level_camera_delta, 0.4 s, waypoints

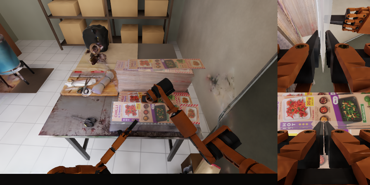R 60 669 532, 2 83 56, 100 0 -4, 1. L -22 743 425, 64 -35 68, 0 -89 -45, 7. Base. Camera 838, 0 74 68, 100 0 0

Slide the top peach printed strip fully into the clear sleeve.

R500500497500500500501 L500497502500499499493 B500500500
